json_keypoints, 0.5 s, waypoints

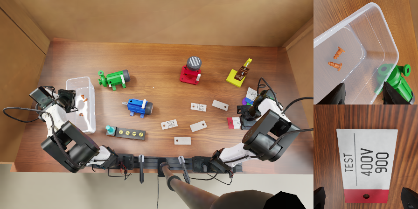R 228 -408 42, 1 1 -100, -100 -4 -1, 79. L 302 469 143, 69 7 -73, 70 -32 63, 37. Camera -37 23 930, 36 2 -93, 4 -100 -1
{"right": {"points": [226.6, -408.2, 162.4, 277.7, -405.4, 43.2, 179.0, -409.7, 41.7]}, "left": {"points": [220.1, 460.8, 230.0, 322.3, 459.7, 161.0, 282.3, 478.0, 124.9]}}

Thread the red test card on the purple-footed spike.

{"right": {"points": [226.1, -408.6, 142.3, 275.8, -406.7, 22.2, 176.1, -410.7, 22.4]}, "left": {"points": [220.2, 460.6, 230.0, 322.8, 459.4, 161.4, 281.9, 478.0, 124.5]}}
